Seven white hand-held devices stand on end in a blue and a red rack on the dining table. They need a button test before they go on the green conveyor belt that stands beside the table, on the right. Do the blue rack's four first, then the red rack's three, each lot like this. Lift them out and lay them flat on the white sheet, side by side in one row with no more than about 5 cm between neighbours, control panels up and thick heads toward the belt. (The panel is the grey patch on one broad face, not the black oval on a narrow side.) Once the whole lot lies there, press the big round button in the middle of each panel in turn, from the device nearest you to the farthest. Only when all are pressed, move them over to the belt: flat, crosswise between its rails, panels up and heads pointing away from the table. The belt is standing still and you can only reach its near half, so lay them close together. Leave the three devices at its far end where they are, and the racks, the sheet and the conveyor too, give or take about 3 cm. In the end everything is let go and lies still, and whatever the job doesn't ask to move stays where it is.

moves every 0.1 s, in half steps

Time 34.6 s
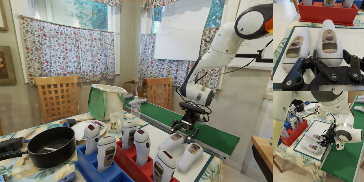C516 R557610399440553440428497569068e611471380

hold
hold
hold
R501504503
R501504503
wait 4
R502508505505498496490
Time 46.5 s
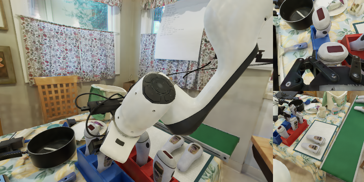C516 R474586351458578547580508559071e587462318

R497502501500500500460
R501502498500500500460
R503502499500500500460
R503502499500500500460
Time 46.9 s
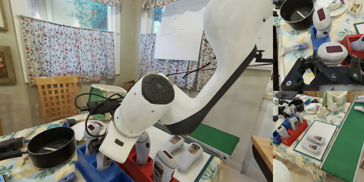C516 R474587351458578547580508559069e586463318

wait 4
R503490499
R503478499
R503442499
R503408499
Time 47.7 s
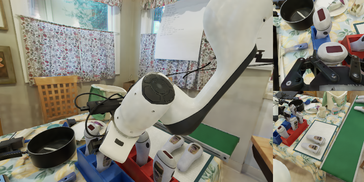C516 R474586351458577547580508559069e587462319

R503362499
R505324498
R510298494491504500490
R516288490481504501490
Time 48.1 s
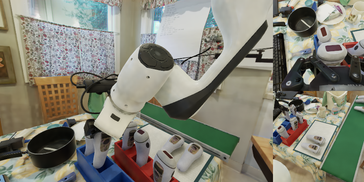C516 R470568352456577546581511558069e593454321

R532300499465506502490
R556324513454508501490
R591370543440512503490
R613406561433514503490
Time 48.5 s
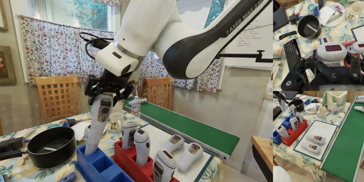C516 R473544356456585529584528547069e605442329

R599442547449508503490
R609468555449508503490
R588482526462504503490
R598492533455506504490
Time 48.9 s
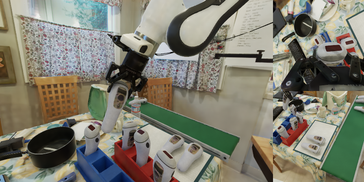C516 R484541367455589510586540531069e615436338

R582488525464504504490
R601488548455508504490
R620490569446512504490
R638492586438516502490
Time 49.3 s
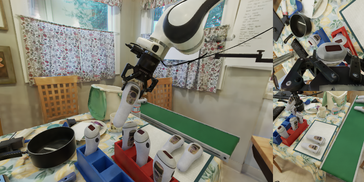C516 R497544379454588492588547511069e622434345

R644490595435516500490
R642488592436518501490
R630486584436518501490
R618492582438518502490
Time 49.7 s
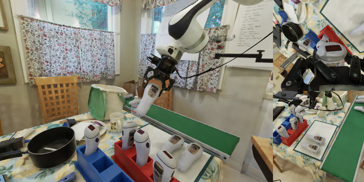C516 R521547399454584472589542482069e630434353

R610502584440518503490
R588534578443520502490
R569564570443520502490
R535592541445522501490
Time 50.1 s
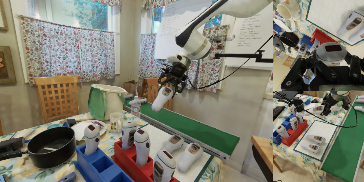C516 R540556415453577458586531460069e633439364

R508608520446524499490
R482614500451524499490e486596601
R468610488453526500490e484600591
R462606487457524500490
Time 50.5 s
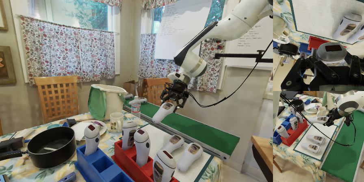C516 R544579417451570448581514443069e630453379

R460602490463524501490
R460604495471522503490
R461604498478518504490
R464596499485512508490
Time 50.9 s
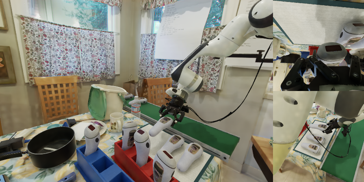C516 R544599416449566445575503434069e628468388

R466586500488508510490
R465556502493504510490
R467530503496502512490
R467500503498500512490
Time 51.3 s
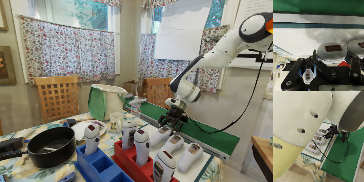C516 R543613416447564445572499431069e626479393

R468480501500498513490
R471470496501498512490
R471466494501498512490
R472466492501496512490
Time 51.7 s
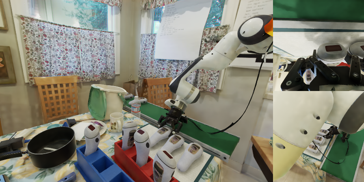C516 R542614417446564445572500430069e626481393

R473466491499496511490
R478468491499496511490
R485472490498496508490
R497480494
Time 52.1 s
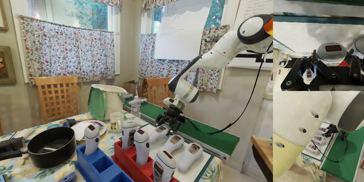C516 R539612416445562444572503431069e625481393

R505486496
R506494497
R508498497
R508502497
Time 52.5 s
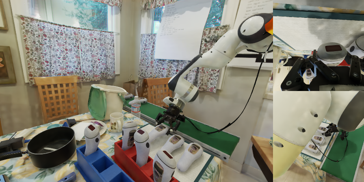C516 R538610416444561444573504432069e625480392

R508502497
R508502497
R505500498
hold
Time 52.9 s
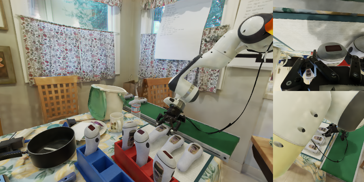C516 R539611416445561444573503432069e625480392

hold
hold
hold
hold
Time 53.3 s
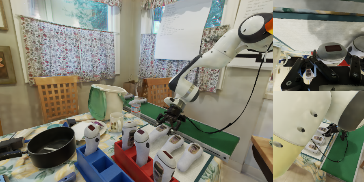C516 R540610416445561444573503432069e625479392

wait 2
R501512498504502497490
R501524498507502495490
R502532501511504492490
R499536502514504491490
R497528501511502492490
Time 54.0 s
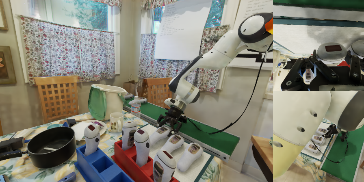C516 R541613416445564446572503431069e625479392

R494520499510502494490
R493514501507502495490
R494510503506502497490
R495508504505500498515
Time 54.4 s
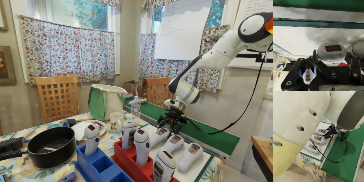C516 R541615415446566447572504430069e624479392

R495506504505500498515
R495506504504500497515
R496506503504500497509
R500510500
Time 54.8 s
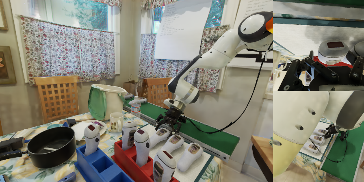C516 R539614416446567449572505431084e624479391

R503510499
R504508500
R504506502
R504504502
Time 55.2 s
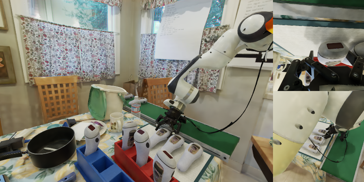C516 R540615416446567449572505431084e623479391

R502504501
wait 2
R513488509
R527474518
R527462518
R520452510
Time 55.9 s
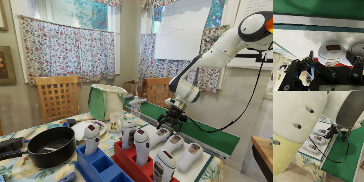C516 R542614419446568450571505430084e624477391

R509422500
R505400494
R488380489
R473368486
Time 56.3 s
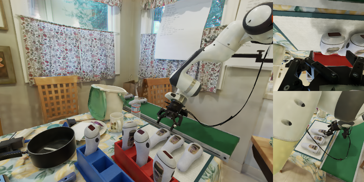C516 R541603420446568450571506430084e625471388

R437376478498498499500
R404390468499496497500
R372412456501494494500
R353428448501492494500
